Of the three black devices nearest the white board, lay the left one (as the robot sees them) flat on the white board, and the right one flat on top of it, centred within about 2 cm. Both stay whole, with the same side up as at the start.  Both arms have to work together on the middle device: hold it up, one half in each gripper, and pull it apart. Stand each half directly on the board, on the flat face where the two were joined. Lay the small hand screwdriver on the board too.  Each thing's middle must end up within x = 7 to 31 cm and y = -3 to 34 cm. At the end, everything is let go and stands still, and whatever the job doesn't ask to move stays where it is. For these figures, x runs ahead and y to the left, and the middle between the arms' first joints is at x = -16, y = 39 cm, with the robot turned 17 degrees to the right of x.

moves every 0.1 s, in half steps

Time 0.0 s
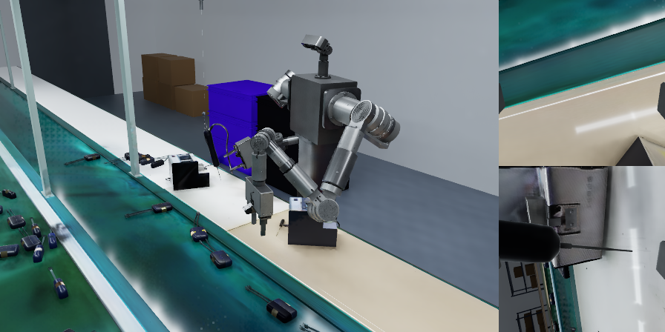C520 R473697804413538467536593511080e619658831 L511680592500600500466500594080e567659586

L497500501500502500500e500498500
R496498505 L486504508499512502500e497496497
R496498505 L476508513501522503500e496492494
R499500504 L468510518503530503500e493486491
L459512523503538503500e490480488
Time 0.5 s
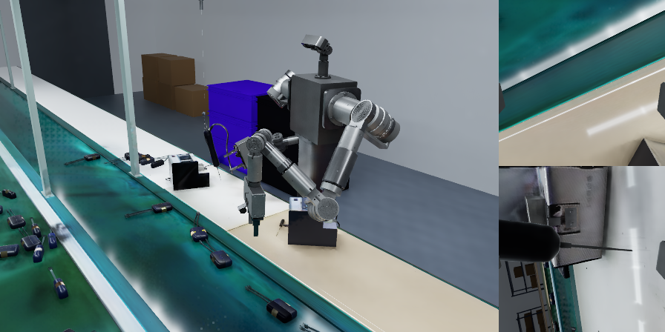C520 R473697804413538467536593511080e619658831 L507682594498600502481497598080e567657585

L454516526501544503500e487476484
L454520528501548503500e487472482
L454524528503552503500e488470481
L454528528502552505500e488470481
L456530526502552505500e488468481
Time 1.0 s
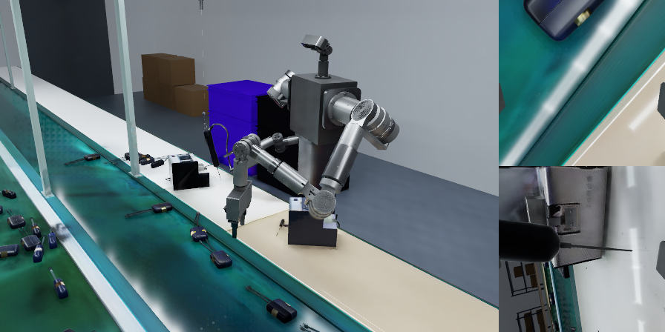C520 R473697804413538467536593511080e619658831 L493688603496600508534494594080e563649579

L459532523502554505500e488466481
L461534518502550505500e491466479
L465536513502548505500e490466481
L470536506502544507500e492468482
L472536500502540507500e494468483
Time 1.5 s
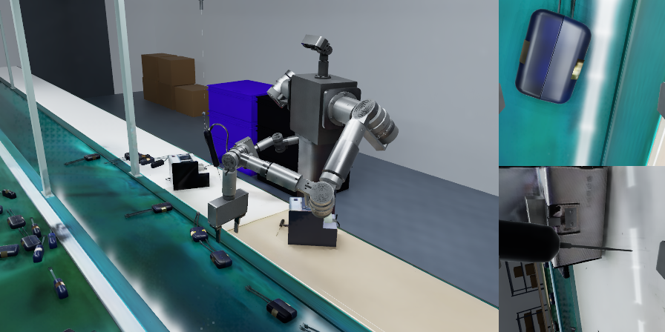C520 R473697804413538467536593511080e619658831 L483697607494599514573495568080e561640574

L475534497500536506500e492470486
L479530492500530506500e493474489
L484526492500526506500e497478490
L488522491498520506500e496482492
L492516493499514504500e498488495
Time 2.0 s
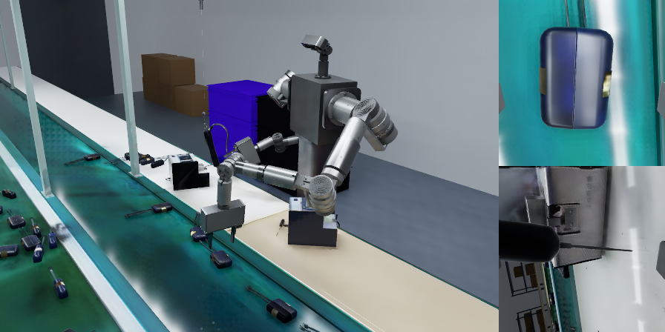C520 R473697804413538467536593511080e619658831 L478704606492598516588499548080e560634571

L495510496499508502500e496494499
L498506499e497498501
L499504502
L499502504
L500502504
L500504504
L499504504
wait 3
R499498485502496501500e497504497
R496494441505484504500e486518491
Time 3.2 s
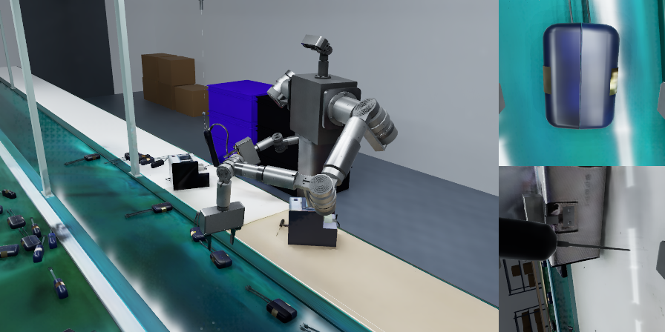C520 R473697804414538467536592513080e619658831 L477705605492598516589500546080e560633571

R496488385507468509500e472534483
R498480337510454512500e456548475
R508472305517444517500e441560470
R519462287523436525500e428566463
R536460283529430532500e414568455
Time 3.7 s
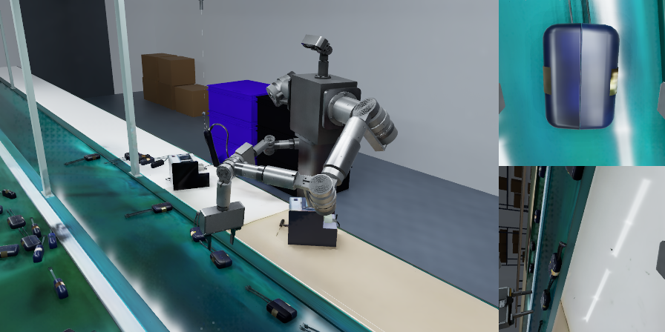C520 R478692753436536432505590543080e604672823 L477705605492598516589500546080e560633571

R549462294535426537500e405566452
R557468318540428541500e393562450
R553474351545432546500e389552448
R547484383548438548500e387544448
R532488418548446548500e386534449
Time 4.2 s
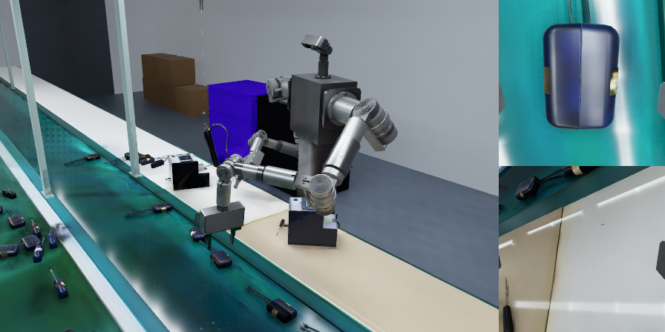C520 R493690715468551420446559560080e580685812 L477705605492598516589500546080e560633571

R516492446549454546500e390524451
R498494470546464543500e400516454
R488490485539472538500e411508463
R484490496533480531500e428502471
R483488500523488524500e446500478
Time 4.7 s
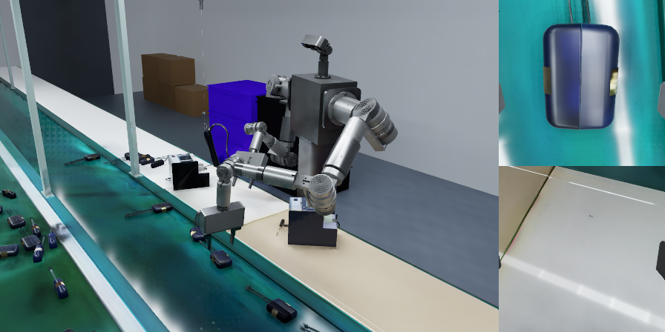C520 R494690709469572438414506550080e555689801 L477705605492598516589500546080e560633571

R487490500512494513500e469498486
R496494500504498506500e488500493
hold
hold
hold
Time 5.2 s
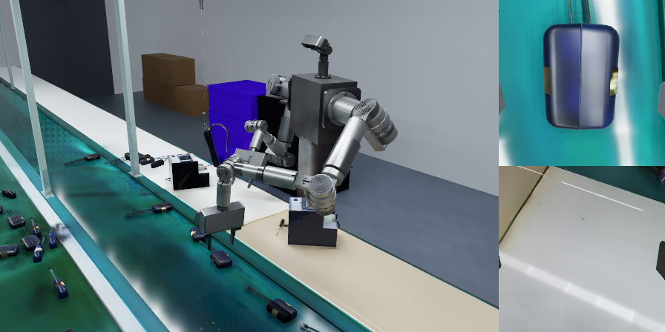C520 R493689708467573440413500549080e551689799 L477705605492598516589500546080e560633571

hold
R489502500e493500495
R456508503503508499500e483496487
R416514509506518500500e471494474
R381514516506526500500e459490466
R357518524507532498500e447484459
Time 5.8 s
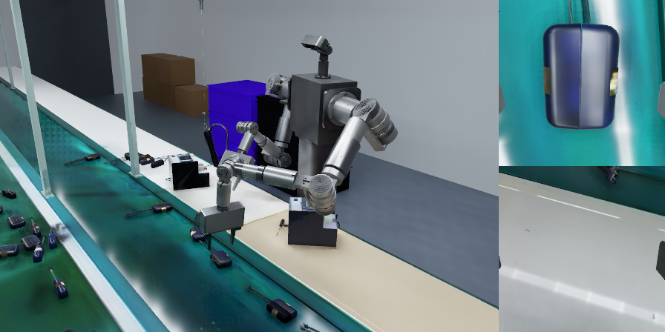C520 R472693712459576450421498561080e544687794 L477705605492598516589500546080e560633571

R339520532509534499500e439478452
R330520539510536497500e433470445
R335520543509538493500e427462439
R345520543508536490500e425454438
R360518538508532490500e425446438
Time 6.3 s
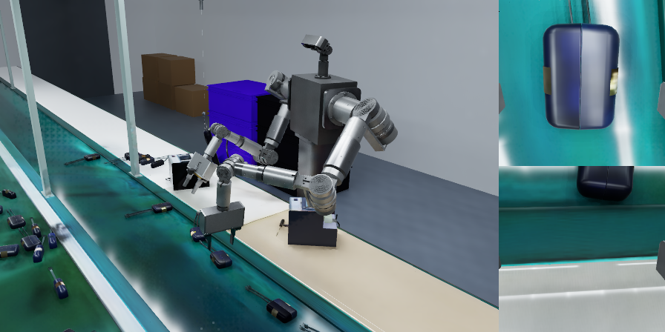C520 R432700723450582472444494582080e528679781 L477705605492598516589500546080e560633571

R381520528509528488500e427438439
R401518514507522486500e430432440
R424514498507514486500e435428444
R445510482507508486500e442426449
R461506466505504487500e449426453
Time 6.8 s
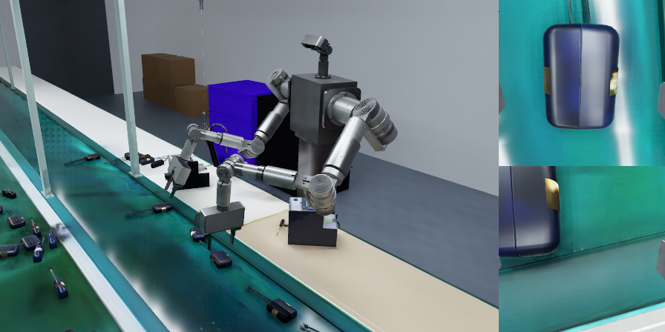C520 R407707727458590490459491591080e510660765 L477705605492598516589500546080e560633571

R476498455504498489500e458430459
R489494449504494489500e466434466
R496490447503494492500e472442472
R500488453502492494500e480454478
R503490463501494496500e487464484
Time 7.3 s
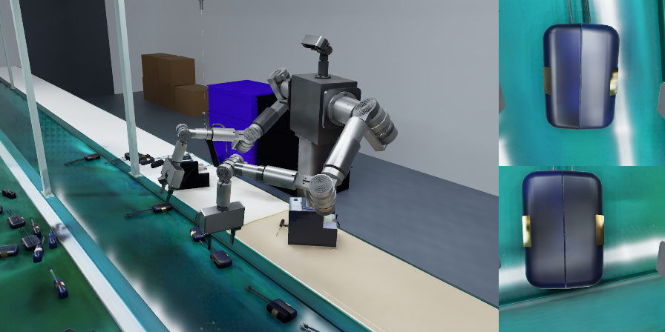C520 R405707717466594492455491589080e502646757 L477705605492598516589500546080e560633571

R502492477e493480491
R502496490e497492497
hold
hold
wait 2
R497510501500498500493 L503512497500502500494
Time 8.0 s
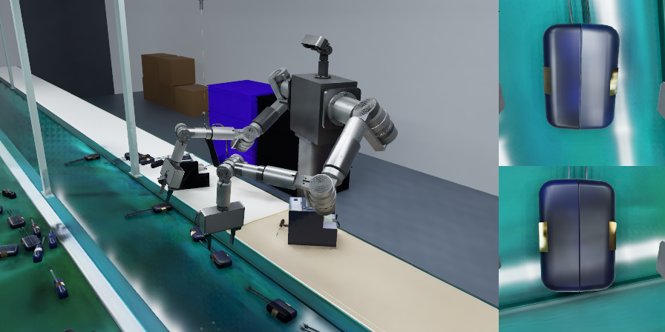C520 R405706713466594492454491588078e501644757 L477705605492598516589500545078e560634571

R497522501500498500493 L504524495500502500494
R499528504 L504528495e507534515
R499528504e484520526 L504528495e508540518
R499528502e481522529 L506530502
R493526512 L507524498
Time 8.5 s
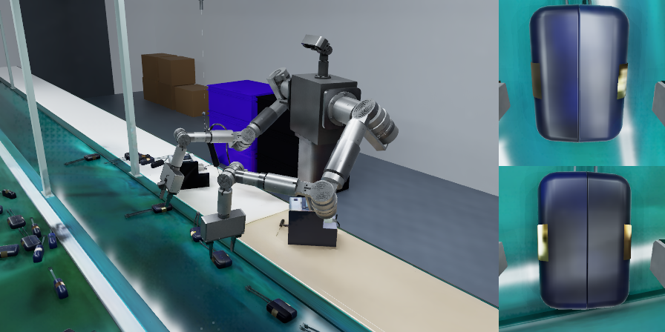C520 R405711713466594491453492588074e499647760 L478711604492598516590500544074e561639573

R493522506 L504524495
R493522502 L501528496
R493522502 L503528497e503526516
R494520500e480504520 L503526497e503526516
R494518500e479506522 L501524503
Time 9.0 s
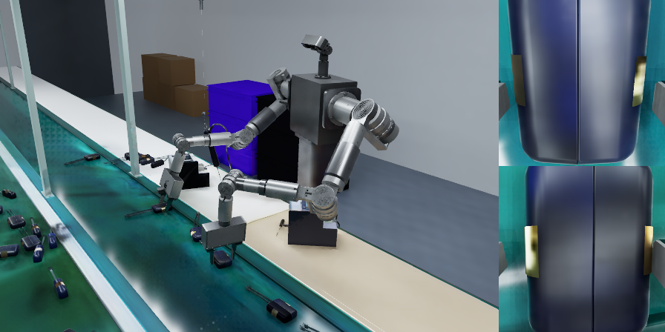C520 R404718712467594491453492588074e496648763 L479718602492598516590500544074e563644575

R490514509 L500516500
R496510505 L500510500
R497504501500500500474 L499504502500500500473
R500502500500500500474 L501502503500500500473
R500502500500500500487 L502502501500500500487
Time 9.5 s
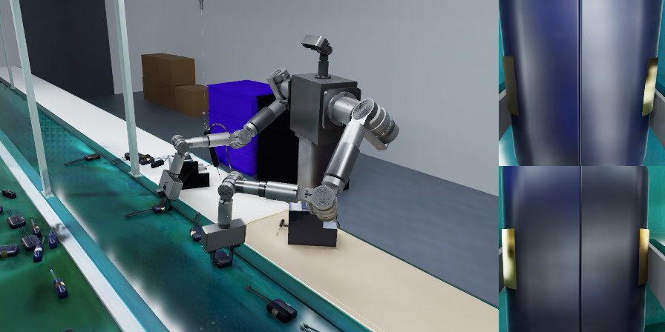C520 R403720713466594491453491588062e495649765 L478720602492598516590500544061e563645576

R500500500500500500487 L500500500500500500487
R499500502500500500487 L500500500500500500487
R499490502 L501488498
R500478500 L501476498
R500474500 L498472499
R498472499e491500507 L499470497
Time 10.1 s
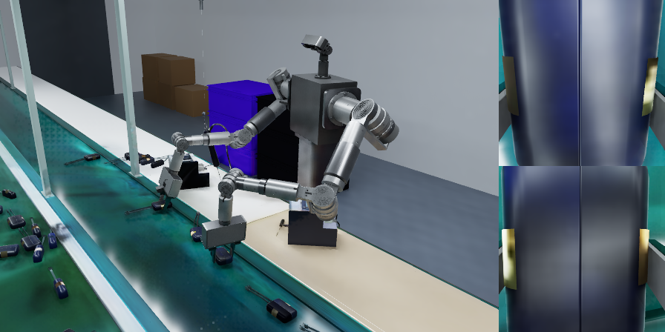C520 R403716713467594491453492588062e495648765 L479716603493598516590500544061e563644575

R498472499e488500508 L499470497
R494472504 L497470497
R497484501 L497482497
R500494500 L498494499
R500500500
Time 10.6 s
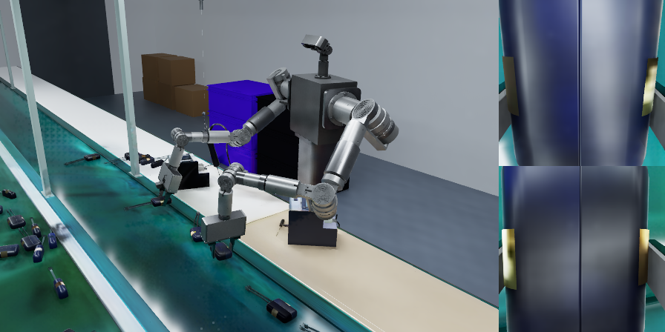C520 R402711714466594491453491588062e494648765 L479712603492598516590500544061e562642574

hold
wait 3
L494496517e488498508
L476488566503498499490e464496527
L458472625e436490553
L449456673504500501490e417484574
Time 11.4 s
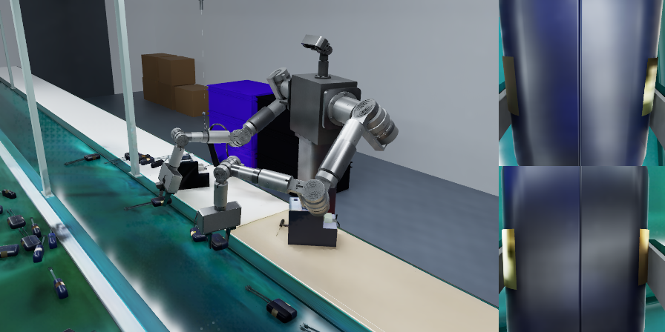C520 R402712714466594491453491588062e494648765 L473708620493598517588498547061e554640581

L449446696e410476588
L459438698500502504490e411468595
L471436681e424464591
L483446643499504504490e442468577
L491464588e467478550
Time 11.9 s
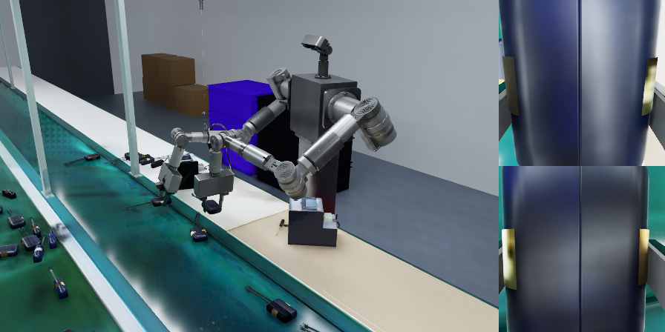C520 R402712714466594491453491588062e494648765 L465694664491598517588500547061e535633602

L497486537e487490519
L499498508
hold
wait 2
L498506510499496502490e498506510
L494524538498484499490e496526539
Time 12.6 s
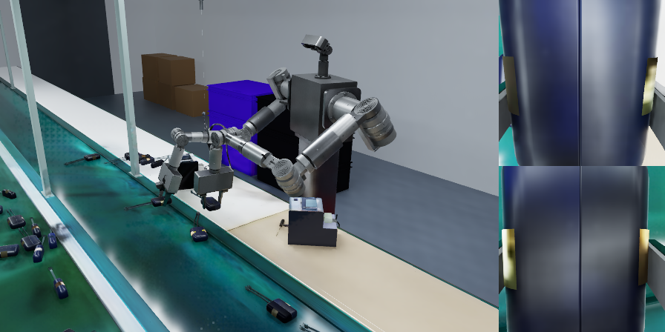C520 R402712714466594491453491588062e494648765 L464694667489598515586502550061e534634607

L493546576499474497490e492546580
L497558612501466498490e496558609
L506560632503460497490e502560627
L514552640503460497490e510554634
L519538633503464499490e516542625
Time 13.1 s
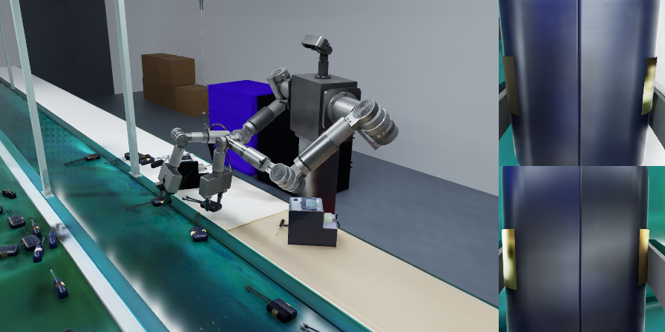C520 R402712714466594491453491588062e494648765 L463708694485598510562502578061e533646633

L520524612504472500490e516528600
L516512572504486500490e511516562
L510504531e505506525
L505502508
hold
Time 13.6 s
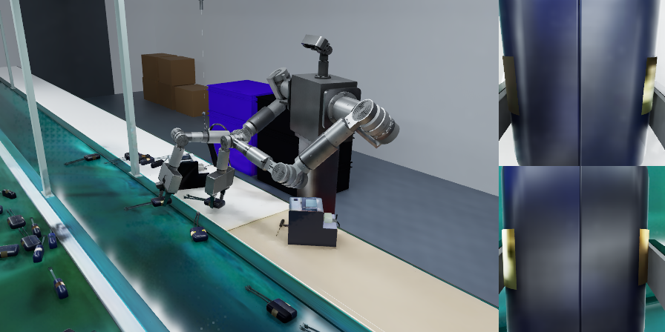C520 R402712714466594491453491588062e494648765 L466711707484598510554500584061e536650646

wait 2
L500512500
L499524502
L502528501
L502518501e512514515
L502514501e510512514
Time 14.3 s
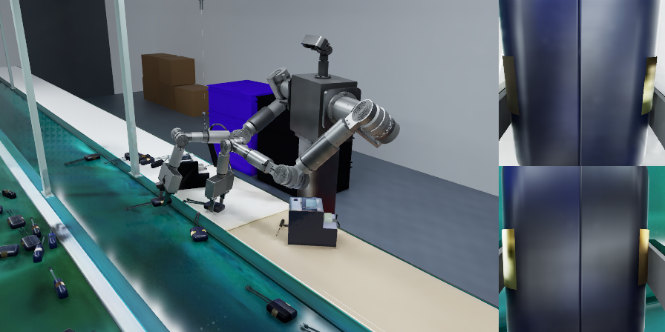C520 R402712714466594491453491588062e494648765 L465715706484598509554501584061e537652647

L504514506
L502508501501500498519
L500502500501500498519
L500500500500500500506
hold
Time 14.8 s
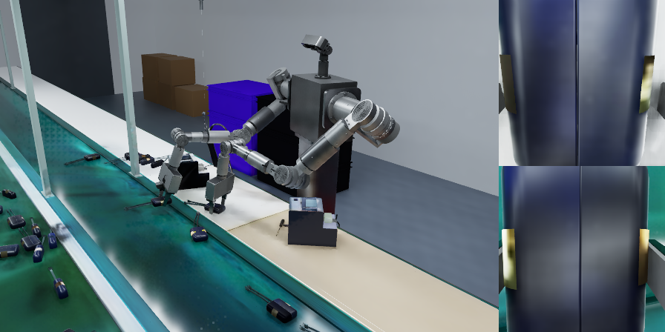C520 R402712714466594491453491588062e494648765 L466717707485598510553499585079e538653648

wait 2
L501488498
L501476498
L501472498
L499472497
L498480499
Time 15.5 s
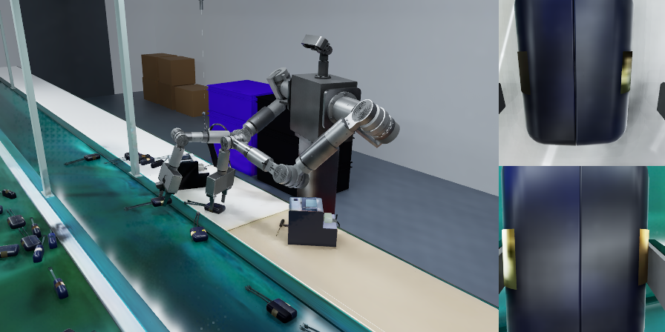C520 R402712714466594491453491588062e494648765 L467712707485598510554499584079e537651647

L500480500
L500474500
L500472500
L499476502
L497488501
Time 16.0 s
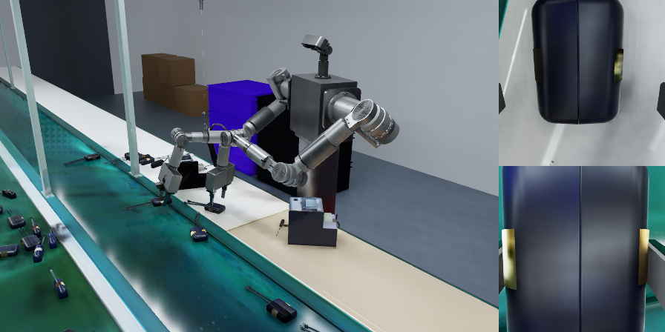C520 R402712714466594491453491588062e494648765 L467706706485598510554499584079e536650647

L498496499
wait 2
L499500497e500500500
L493500485497504501500e500500496
L487500472496510500500e499500491
L482500457496514500500e499498487
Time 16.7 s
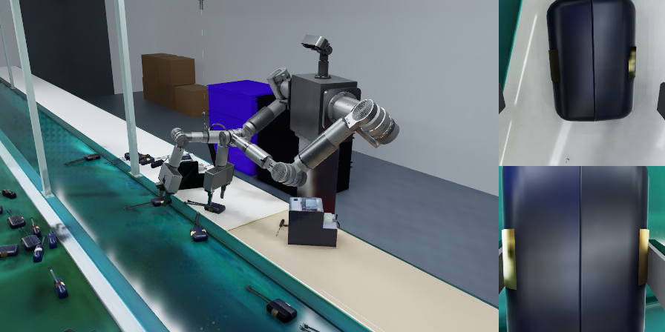C520 R402712714466594491453491588062e494648765 L465705703485598510559501581079e535649646

L476500444496518500500e499500480
L474502433494520500500e499498478
L472500426494522500500e498498478
L472500419494526500500e499498474
L476500416494526500500e499498474
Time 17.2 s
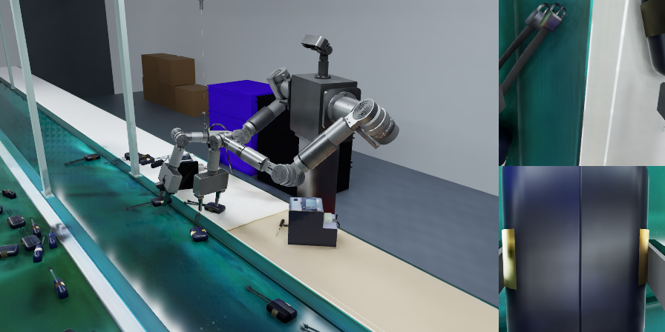C520 R402712714466594491453491588062e494648765 L459705687487599508575505566079e535649641

L478500415494524498500e499498474
L482500417496526499500e499496474
L483500419496526499500e500498472
L487500425496522499500e500496477
L491498433496520499500e501498479
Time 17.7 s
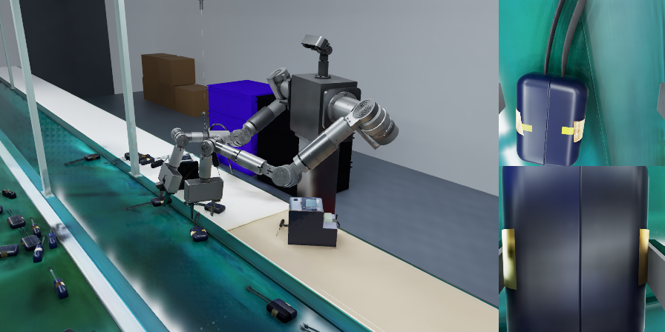C520 R402712714466594491453491588062e494648765 L454705664490599506590507542079e535648634

L492500440498518499500e501498481
L495500451500516500500e502498484
L498500465498512499500e500498489
L499500478e500498494
L499500491e499498497
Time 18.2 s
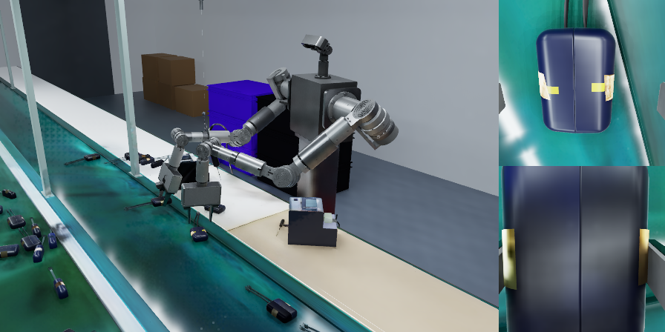C520 R402712714466594491453491588062e494648765 L453705654491599506594507532079e535647631

hold
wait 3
R503498499e498498499
R508498496499504497490e501500498
R515496493499510497490e501500498
R523492489499516497490e505502498
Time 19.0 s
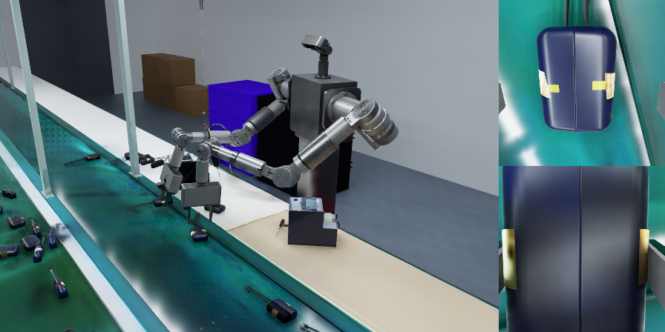C520 R405711713467594493458493591062e494649765 L453705654491599506594507532079e535647631

R530490488498518495490e506504496
R537488486498520495490e508504495
R544486484497524497490e511508493
R551486483498528495490e513508494
R556488482500530496490e511506493
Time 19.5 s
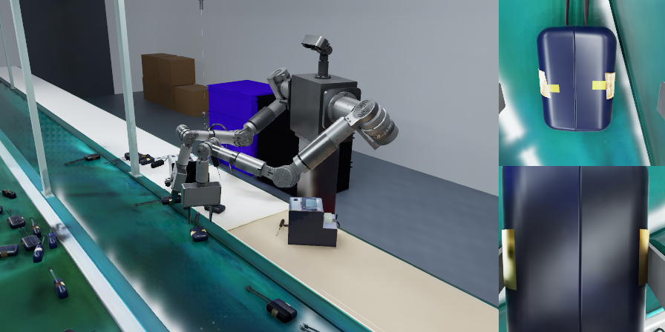C520 R417708709471596498482497598062e497650764 L453705654491599506594507532079e535647631

R560488482499530497490e513508494
R566488484501530498490e512510496
R569490485503530497490e510508495
R570490490503530499490e511506493
R573492493502532501490e514510497
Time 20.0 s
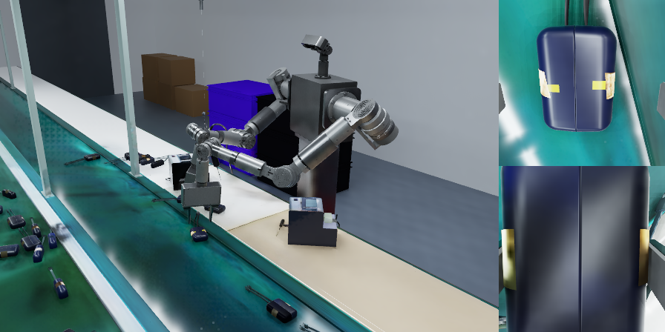C520 R436705706475596507514496599062e500652763 L453705654491599506594507532079e535647631

R572494495504530501490e512508496
R571496499506528502490e510506495
R568496502506528502490e508506496
R562496506507524505490e508506496
R555498507506522507490e507506498
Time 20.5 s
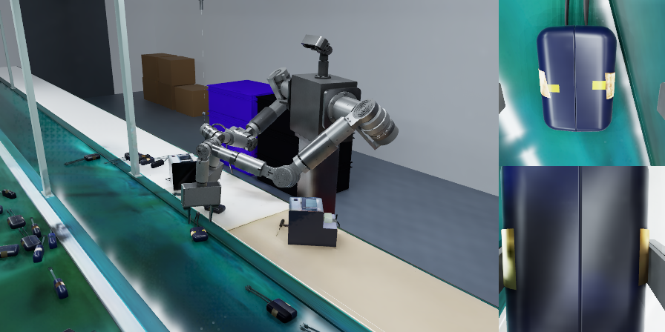C520 R454704707476595519541493591062e502654762 L453705654491599506594507532079e535647631

R548498507504520506490e507504498
R541498509505516504490e505504498
R534500506505514504490e505502498
R524500505503510503490e503500497
R514500503e502502501
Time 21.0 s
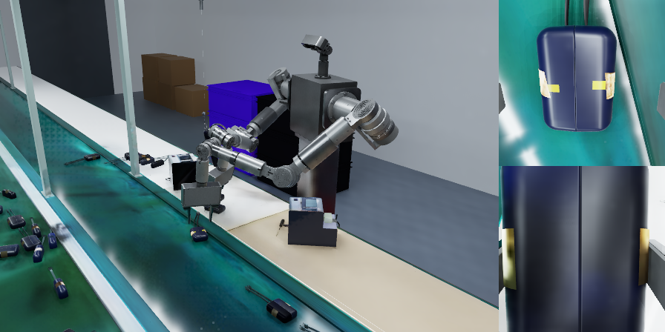C520 R464703708476594525553491584062e504655762 L453705654491599506594507532079e535647631

R504500501e500500500
hold
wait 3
R500508500 L497510503500500500494
R502516501 L493522508500500500494
R502518501 L492524510
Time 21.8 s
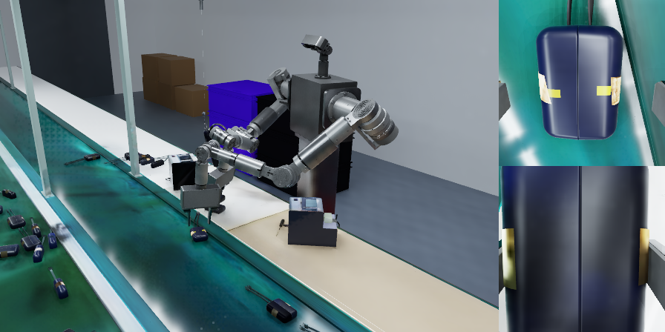C520 R464705708476594525553491584062e504656762 L452708654491599506594507533074e535647631

R502518501 L492524510e493486485
R502516501 L495520509500498500500e491482478
R500510500 L495520496
R499504502 L496524500
R497504501 L496526505
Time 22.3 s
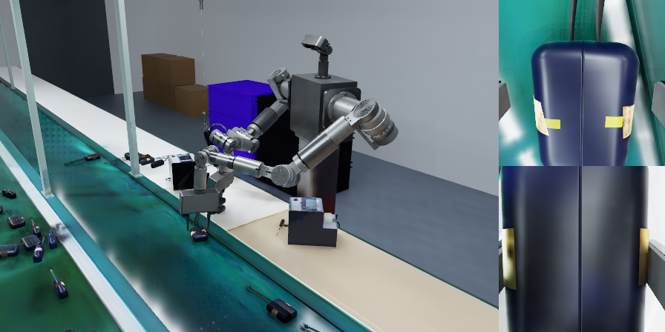C520 R465708708476594525553491584062e505657762 L450714656491599506594507534074e534645629

R497504501e488494504 L497524508e494488493
R498502499e486494503 L500516504e493486485
R493502502 L498508493
R497502501502500501514 L500504496500500500474
R500500500502500501513 L500502500500500500474
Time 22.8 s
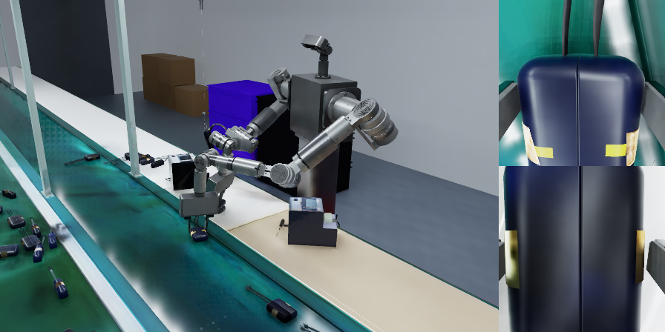C520 R464709709476594526553490584072e503657763 L450718657491599506594507533061e533644628

L500500500500500500487
L500500500500500500487
L500500500500500500487
hold
R503488497 L500494500
R506478496 L500486500
R505474493 L500482500
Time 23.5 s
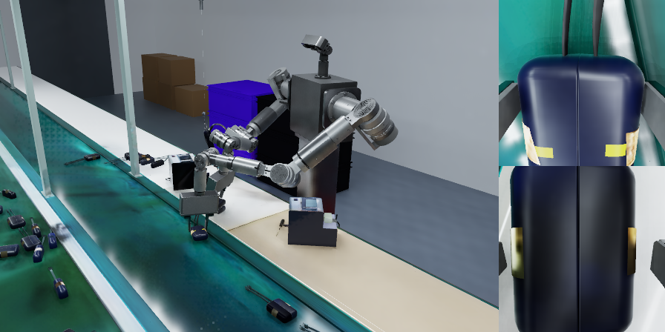C520 R465707709476593527553490584074e503656762 L450716657491599506594507533061e533643628

R505472493 L500480500e492482482
R504480495 L500486500e492482482
R501482498500500500462 L497486490
R500476500500500500462 L499482497
R498470499499500502482 L498480499
